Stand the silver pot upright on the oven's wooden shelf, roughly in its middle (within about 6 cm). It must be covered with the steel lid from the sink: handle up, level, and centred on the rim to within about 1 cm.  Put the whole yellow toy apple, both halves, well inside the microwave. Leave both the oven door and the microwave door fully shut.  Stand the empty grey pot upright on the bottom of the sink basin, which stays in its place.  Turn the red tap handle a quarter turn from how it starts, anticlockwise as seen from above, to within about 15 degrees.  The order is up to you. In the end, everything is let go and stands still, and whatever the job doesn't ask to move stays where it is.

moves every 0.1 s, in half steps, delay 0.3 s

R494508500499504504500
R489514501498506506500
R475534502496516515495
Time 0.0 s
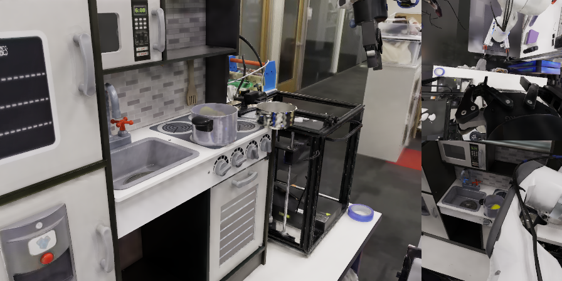C521 R604543481512594468449478417088e668483409

R467546502494522521495
R450570503493532533490
R441582505492538537494
R429596504490546545489
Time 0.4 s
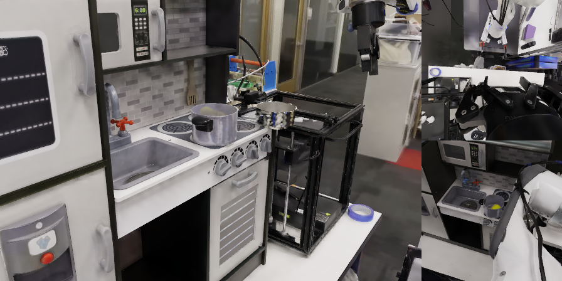C521 R600547482503594466445473421084e669483409

R424600505490548547493
R420602506491550549488
R422602505492548547493
R424596507492546546488
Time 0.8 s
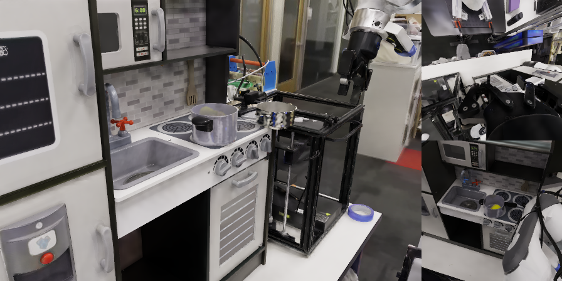C521 R587564483467587464435451442072e673484407

R428592508493544544494
R433580511492540539490
R437574511492536537495
R441570513495536536490
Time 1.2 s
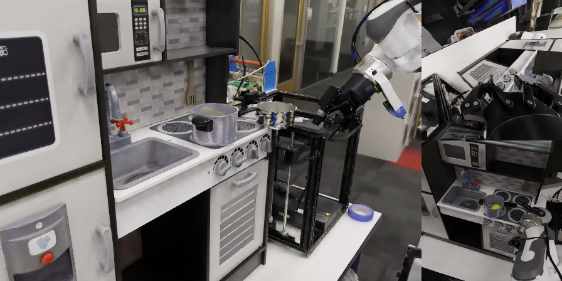C521 R572584484430568477440427469058e673484409

R443572514495536536495
R441576512495538536490
R439580513494540538494
R446568511496534532492
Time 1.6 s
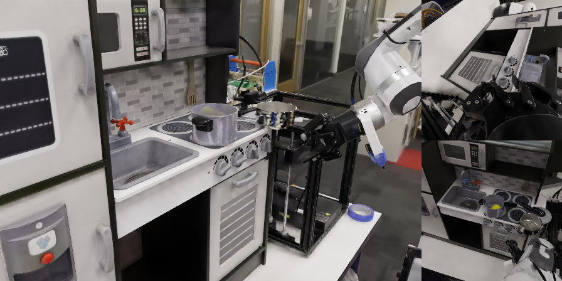C521 R560599485411546494455412488048e659484419

R455556507497526526500
R471532507498518516500
R481518508499512510500
R493506504499506504500
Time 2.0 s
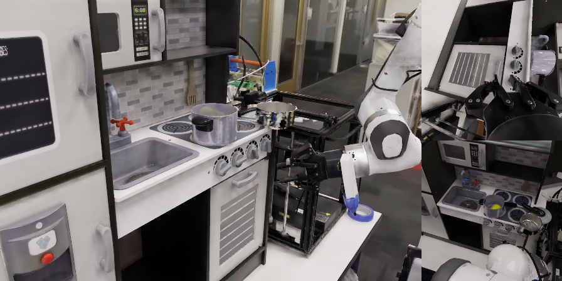C521 R549615487404524516476403502038e635490429

R497500503
hold
hold
hold
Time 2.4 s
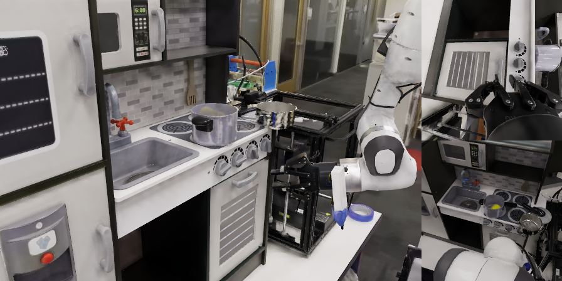C521 R546618487404518523483402504036e626494431

R488502505
R478504507
R455510515
R439516519
R435516520500500500492
R442514516500500500492
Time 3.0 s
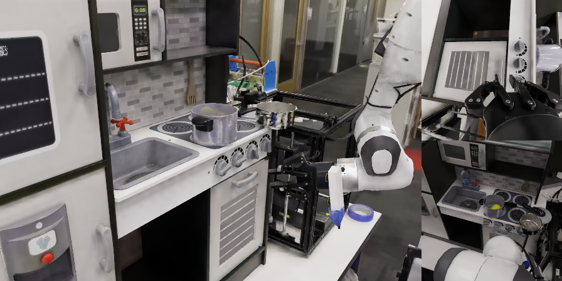C521 R543618488404518523483402504036e625495432

R462508513500502500491
R473506509
R486504505500500500472
R493504502500500500474
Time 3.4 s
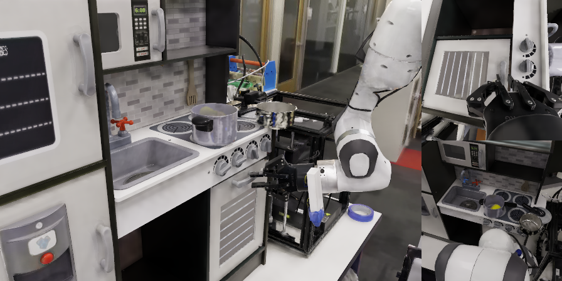C521 R531621492404517523483402504028e618500433

R498502501500500500477
R499500502500500500482e506500508
R499500502500500500482e506500508
R499500502500500500482
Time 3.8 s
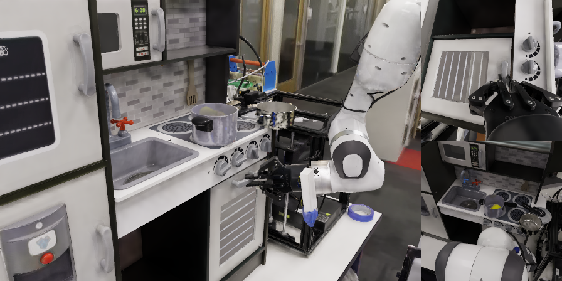C521 R529622492404517523483402504018e616501433

hold
hold
R509500498502498499490
R519500492
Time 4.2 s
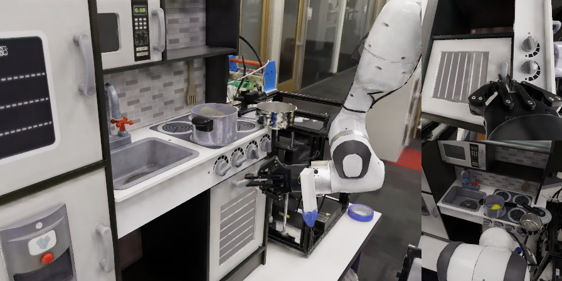C521 R529621492404517523484401505018e617501434

R546500483502492499490
R571500475500490500490
R594500479498488501490
R598500490499490502490
R597500507500490500490
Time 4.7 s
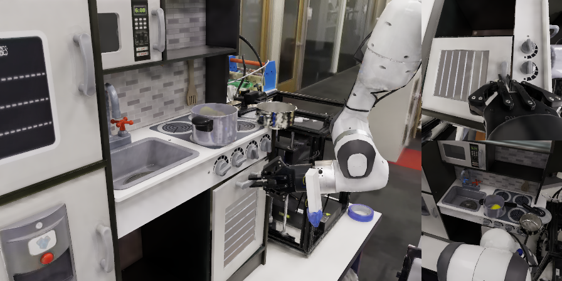C521 R533622490404518520482402503018e619500434

R597500517500492500490
R593500533500492500490
R590500544498492501490
R577498553496492501490
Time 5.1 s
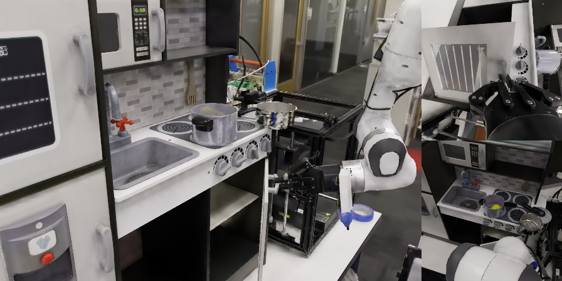C521 R551622487402518510482402501016e625498438

R568498557496492501490
R542498546
R524498535497500503490
R505498520497502503519
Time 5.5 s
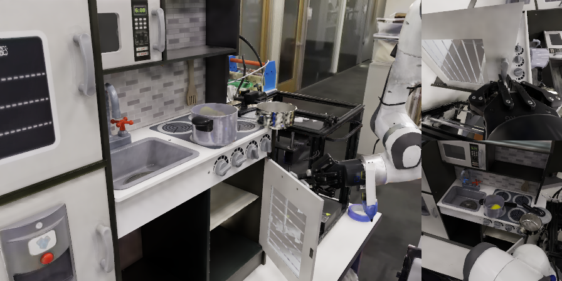C521 R567622494402518502481402499017e629499444

R500498515498502501518
R498498514498504501519
R498498499498500501511
R500500494
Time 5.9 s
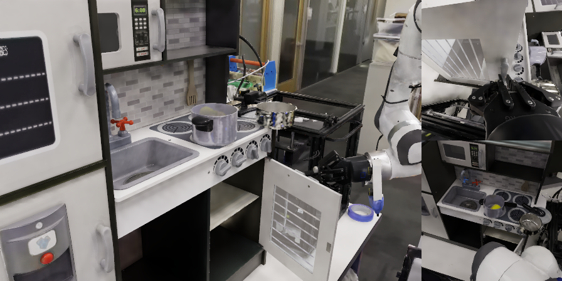C521 R572622499402518500482402499021e629501447

R499500496
hold
hold
hold
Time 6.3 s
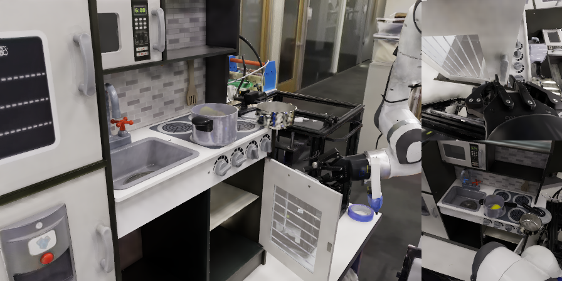C521 R572622500402518501482402500036e629501448

hold
hold
hold
hold
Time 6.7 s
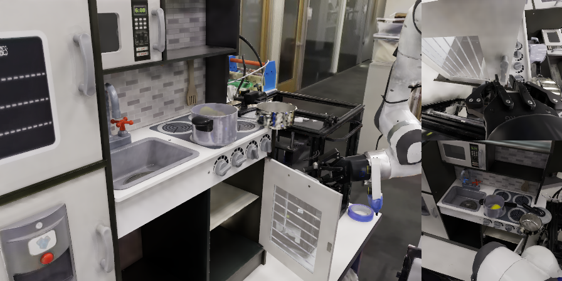C521 R572622500402518501482402500036e629501448

R510496501
R523492500
R542482497
R553472495502498499500
R534456488512492493500
R508448484518486486500
R476432473526480478500
R467420469533478476500
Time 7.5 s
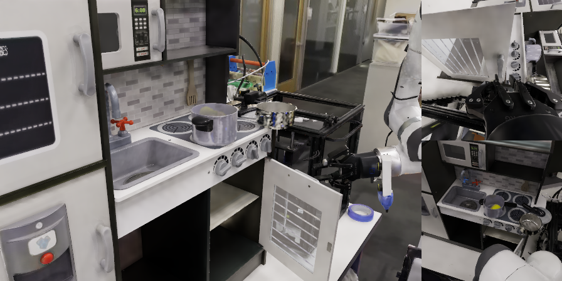C521 R580618500402518500482402498036e635498445

R460402465541474471500
R458396462546470467500
R452390463548470465500
R448392462546470465500
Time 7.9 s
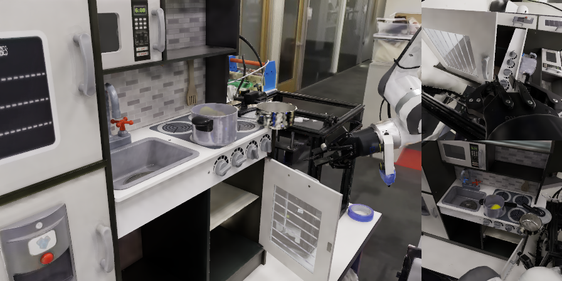C521 R575603495406533492470409472036e652487429

R444396463546474467500
R438394469545478470500
R429396471541484478500
R426400476536488480500
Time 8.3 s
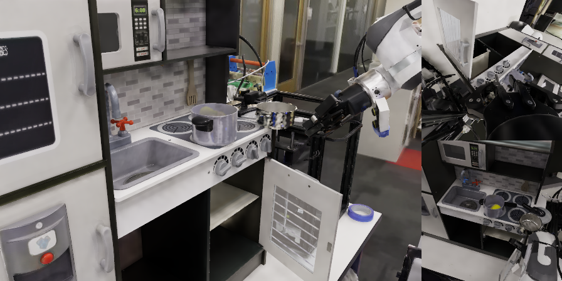C521 R565580488419557488462433436036e675484411

R416402482535494486500
R409404484532496488500
R404414489529500493500
R399414492525504498500
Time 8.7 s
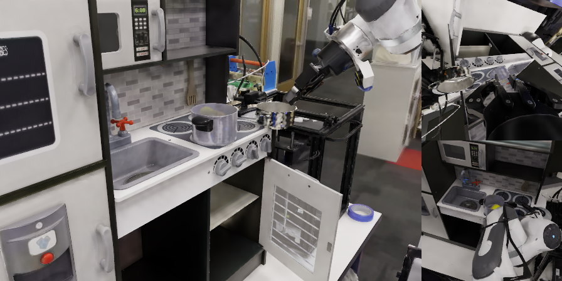C521 R549558482430571498463462415036e676485403

R394416493524508504500
R392420493521510506500
R388420495521510507500
R387420497521510507500
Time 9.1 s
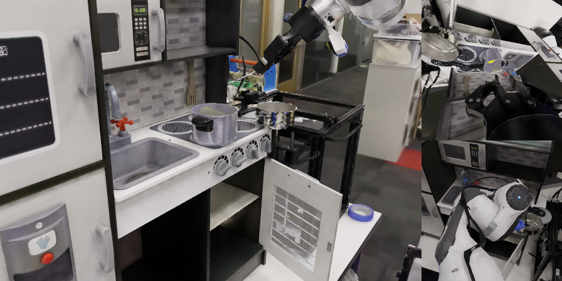C521 R529539478432572513463481409036e667483402

R389420496518510509500
R392422495518512509500
R410434497516510508500
R426446499513508505500
